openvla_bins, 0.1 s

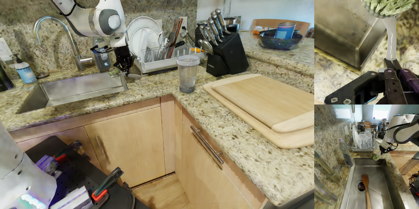R -156 -160 825, 10 77 63, 61 -55 58, 6. Camera 522, -7 -84 -55

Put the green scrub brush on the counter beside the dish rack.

132 129 128 131 140 138 0
